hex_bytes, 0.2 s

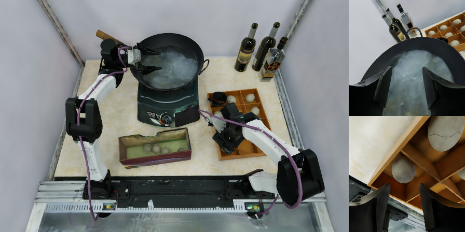R 212 905 333, -13 98 12, 69 1 72, 53. L -94 673 638, 100 -2 6, 6 47 -88, 57. Camera 959, -3 88 48, 100 4 0

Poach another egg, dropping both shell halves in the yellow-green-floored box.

7F48048488038077F965180080080080080080055E
